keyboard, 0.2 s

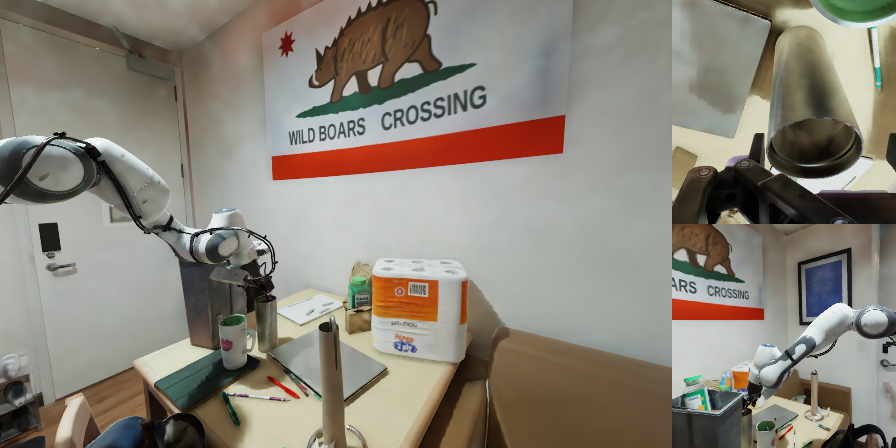R -280 364 927, 16 93 32, -89 0 45, 88. Camera 566, 0 11 99, 100 2 0

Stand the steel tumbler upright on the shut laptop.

> d2 f12 w4
